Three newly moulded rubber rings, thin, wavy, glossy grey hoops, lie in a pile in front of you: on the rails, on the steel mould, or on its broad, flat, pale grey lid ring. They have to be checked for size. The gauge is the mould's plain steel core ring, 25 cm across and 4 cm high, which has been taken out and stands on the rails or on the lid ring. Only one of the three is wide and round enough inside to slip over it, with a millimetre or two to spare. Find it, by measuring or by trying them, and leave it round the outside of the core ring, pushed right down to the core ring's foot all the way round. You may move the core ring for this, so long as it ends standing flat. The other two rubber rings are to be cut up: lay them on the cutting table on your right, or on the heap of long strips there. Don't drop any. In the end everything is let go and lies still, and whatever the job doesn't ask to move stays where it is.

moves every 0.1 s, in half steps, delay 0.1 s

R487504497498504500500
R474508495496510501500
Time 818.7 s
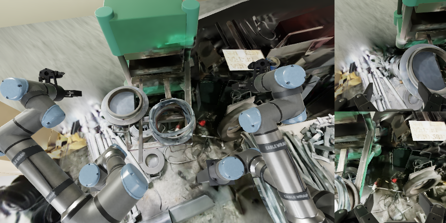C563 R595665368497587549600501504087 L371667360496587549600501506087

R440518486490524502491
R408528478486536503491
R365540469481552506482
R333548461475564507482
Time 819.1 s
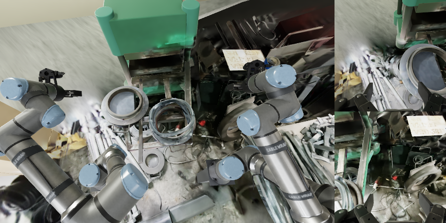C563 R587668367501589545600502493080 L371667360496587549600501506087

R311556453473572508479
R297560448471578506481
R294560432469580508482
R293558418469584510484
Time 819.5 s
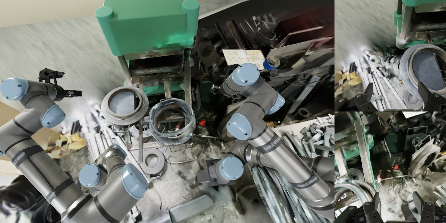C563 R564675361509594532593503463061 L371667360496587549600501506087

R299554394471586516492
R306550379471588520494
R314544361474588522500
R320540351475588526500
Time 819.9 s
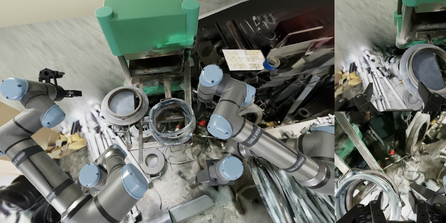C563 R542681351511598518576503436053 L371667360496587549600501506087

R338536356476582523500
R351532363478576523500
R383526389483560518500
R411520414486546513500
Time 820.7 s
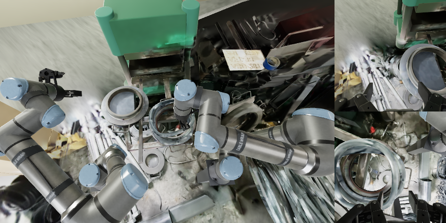C563 R514687326501600500535500406053 L371667360496587549600501506087

R495502495
R498502498
hold
hold
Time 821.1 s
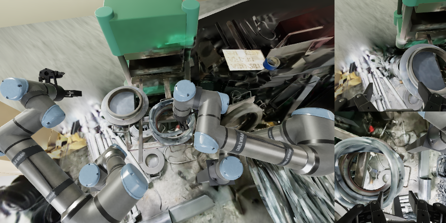C563 R513687325500600500535500406053 L371667360496587549600501506087

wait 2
R502510500
R502522500
R506556501
R508584500
R510612500
R510630500500498500500
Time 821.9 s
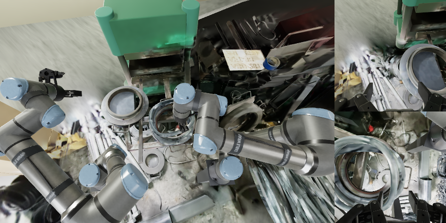C563 R514695325501600500535500406053 L371667360496587549600501506087

R508624500
R506612501
R504588501
R504568499
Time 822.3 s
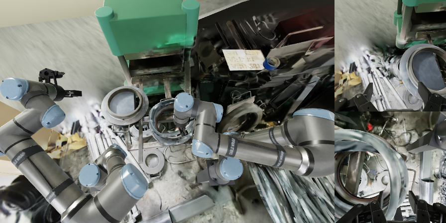C563 R514709325501600500536500407053 L371667360496587549600501506087

R502552500
R502542500
R500530500500500500460
R500520500500500500460
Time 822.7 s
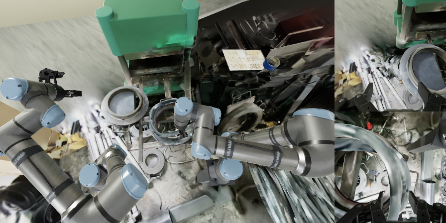C563 R515715325501600500536500407053 L371667360496587549600501506087

R500512500500500500460
R500506500
R500504500500500500460
R500502500500500500474
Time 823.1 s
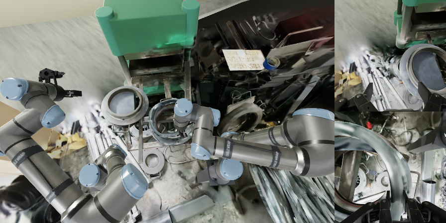C563 R515717325500600500536500407026 L371667360496587549600501506087

R500500500500500500473
R500500500500500500473
hold
R500488500
R500476500
R500448500
R500422500
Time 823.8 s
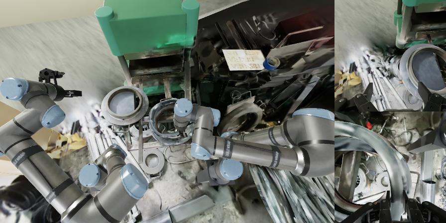C563 R515716325501600500536499407026 L371667360496587549600501506087

R500392500
R500372500
R500382500
R500398500
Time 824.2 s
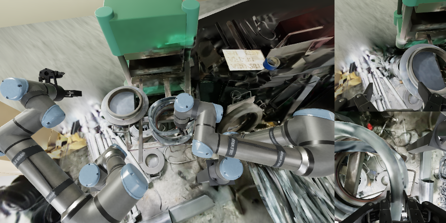C563 R515705325501600500536499407026 L371667360496587549600501506087

R500430500
R500456500
R500476500
R500488500
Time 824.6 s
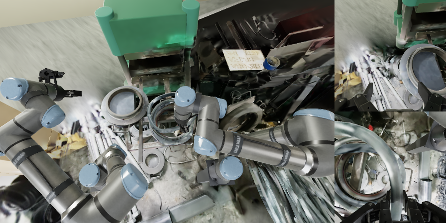C563 R515696325501600500536499407026 L371667360496587549600501506087

R500494500
hold
hold
hold
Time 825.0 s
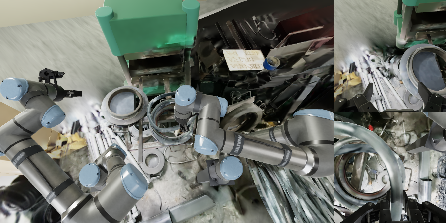C563 R515694325501600500536499407026 L371667360496587549600501506087

hold
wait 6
R510500508500504500490
R522500516500508502490
R555500538502522502490
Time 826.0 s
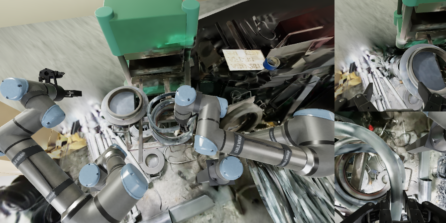C563 R515695325500600500535500406026 L371667360496587549600501506087

R583502558502534502490
R620502586502550502490
R650504604502562502490
R671504618502570502490
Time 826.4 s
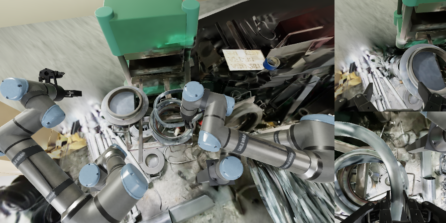C563 R526695333499600501520501402026 L371667360496587549600501506087

R683506626502574502490
R692506628502576502490
R694506628502578502490
R705512611502580502490
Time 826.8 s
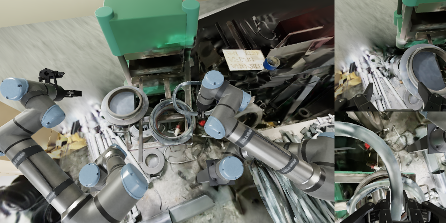C563 R547696349499600502489502401026 L371667360496587549600501506087

R711518593502582502490
R718528559502582502490
R724538527502580502490
R726548494502578500490
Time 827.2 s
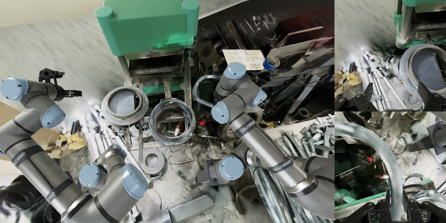C563 R573698359499600503457502410026 L371667360496587549600501506087

R725554472502576500490
R722556458504576499490
R721558453504576499490
R719560445504576499490
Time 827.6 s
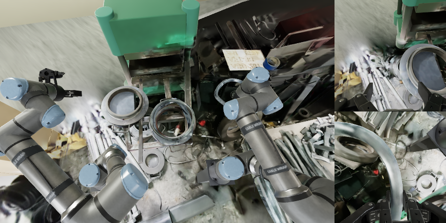C563 R600705356500600504430503428026 L371667360496587549600501506087

R718562439504576499490
R708566418504576499490
R698572400502578500490
R673576370502578500490
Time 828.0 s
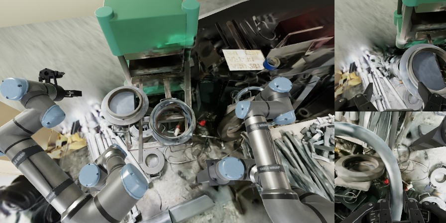C563 R622711350502600506413504450026 L371667360496587549600501506087

R655580348502578500490
R632582328502576498490
R617582317504576497490
R608584310504574497490
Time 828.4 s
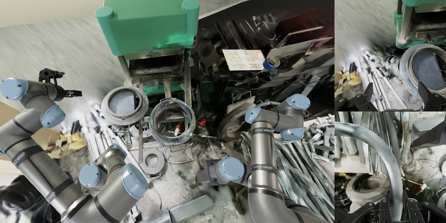C563 R642721333504600505402505481026 L371667360496587549600501506087

R603584307504574497490
R601584306502574498490
R601584304502574498490
R585594329502564498490
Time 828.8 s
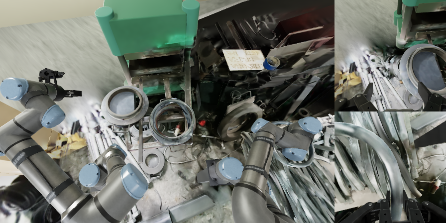C563 R657732308507600505401506516026 L371667360496587549600501506087

R572606354502554498490
R548608398502538498490
R530610437500524500490
R515596464500512500490
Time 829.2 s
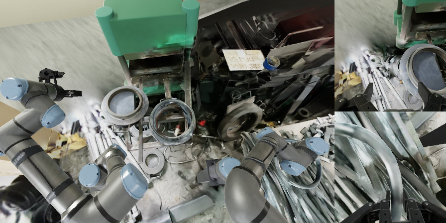C563 R665743293509600504406507535026 L371667360496587549600501506087

R507582482500506500490
R502568491
R499556496
R499540496
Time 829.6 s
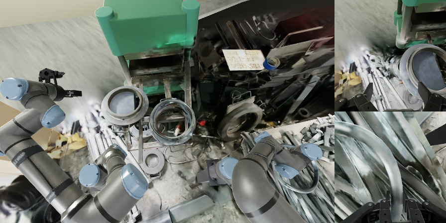C563 R666754290509599504408507538026 L371667360496587549600501506087

R500526498
R500516498
R500508498
R500504498
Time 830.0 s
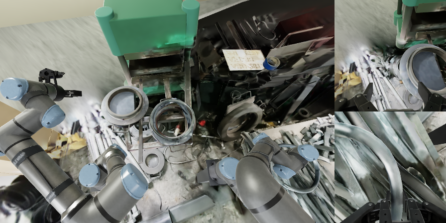C563 R666757290509599504408507538026 L371667360496587549600501506087

hold
hold
hold
R498500500500500500525
R498498500500500500525
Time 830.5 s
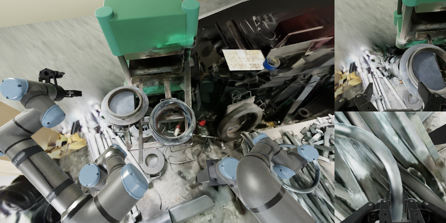C563 R666757289509600504408507538026 L371667360496587549600501506087

R498498500500500500525
R498498500500500500525
R500484502500500500521
R502470502500500500505
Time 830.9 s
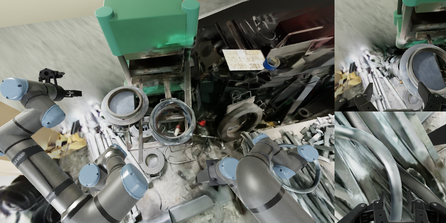C563 R666757289509600504408507538048 L371667360496587549600501506087

R501432506
R500398510
R486382540500476500500
R475378566498454500500
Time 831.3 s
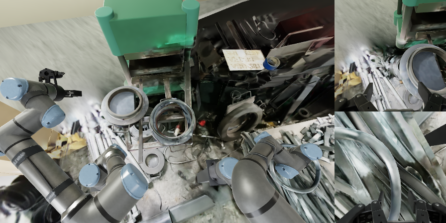C563 R666750290509600504408506538051 L371667360496587549600501506087

R461384598498430500500
R451392620498414500500
R444400634498406500500
R439404641498402502500
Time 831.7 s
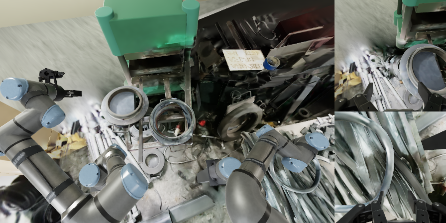C563 R662737300507600505401506514051 L371667360496587549600501506087

R438406645498400502500
R436406648498398502500
R434408646498398502500
R430410645498398500500
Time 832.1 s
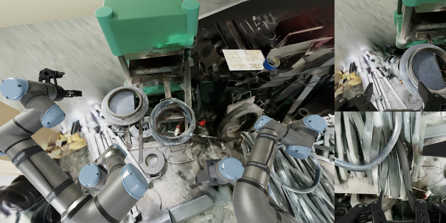C563 R654725317504600506404505473051 L371667360496587549600501506087

R420418637498398500500
R412424628498398500500
R399434617498398500500
R389442606498396500500
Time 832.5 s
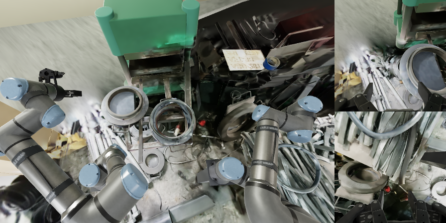C563 R645715334501600506424505435051 L371667360496587549600501506087

R377452595498396500500
R367458587498396498500
R359462580498398498500
R356466575498398498500
